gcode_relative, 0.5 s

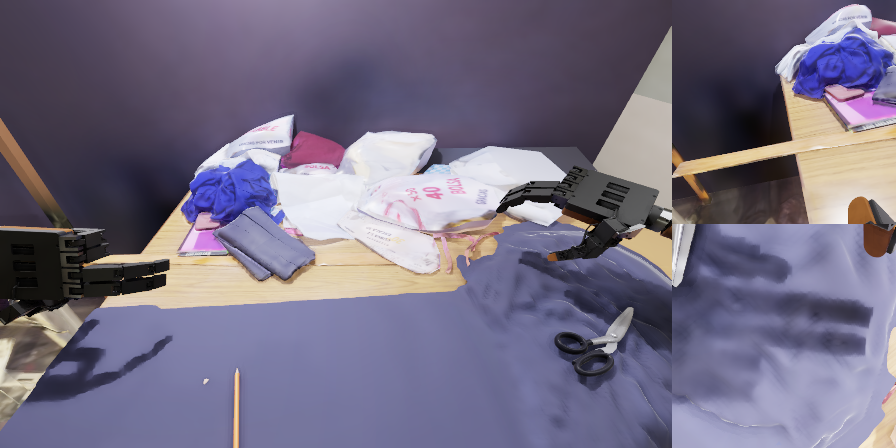R 619 -493 166, 13 11 -98, -98 -15 -15, 131, tips -97 -54 163, -165 -191 134, -142 -215 130, -37 -90 42, -19 -109 35. L 554 500 131, 76 0 -65, 34 -85 40, 151, tips -95 46 167, -184 208 114, -160 232 110, -37 91 42, -18 109 35. Base. Camera 92 0 600, 80 0 -60, -1 -100 0

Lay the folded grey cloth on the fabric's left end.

T1 G91 G1 X0.0 Y0.0 Z0.0 A0.0 B0.0 C0.0 S130.1
T2 G91 G1 X43.7 Y-70.7 Z12.6 A-6.5 B10.0 C0.5 S151.0
M100 (base) 0.1 0.0 0.1
